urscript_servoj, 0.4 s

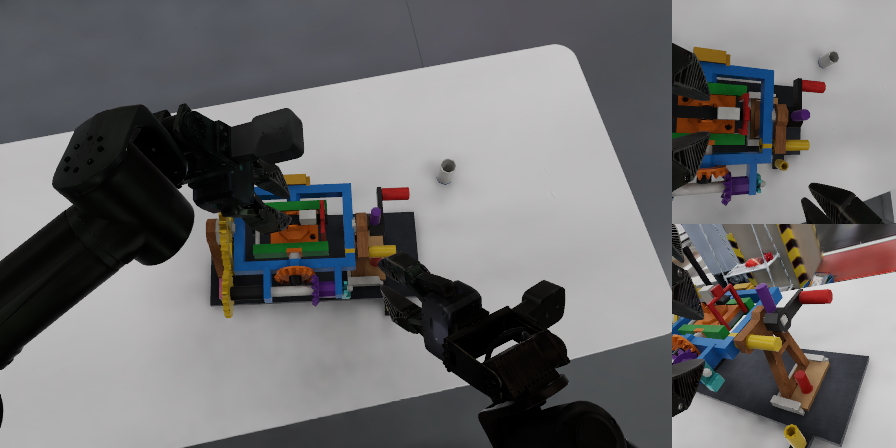R joints 13 -50 14 -149 -141 -34 -48, 406 -139 207, 66 43 -62, -69 1 -73, 35. L joints -83 25 -74 -91 19 54 -68, 516 -22 248, 0 -44 -90, -99 10 -5, 29. Camera 149 -28 1099, 36 -7 -93, -18 -98 0
servoj([0.2308, -0.8666, 0.2511, -2.6000, -2.4645, -0.5910, -0.8295]) # right
rq_move(161) # right
servoj([-1.4478, 0.4383, -1.2980, -1.5799, 0.3325, 0.9386, -1.1799]) # left
rq_move(179) # left

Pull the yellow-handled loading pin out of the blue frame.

servoj([0.3988, -0.8354, -0.0065, -2.5260, -2.6333, -0.4566, -0.7715]) # right
rq_move(160) # right
servoj([-1.4400, 0.5933, -1.2523, -1.7971, 0.3519, 0.9999, -1.1345]) # left
rq_move(175) # left
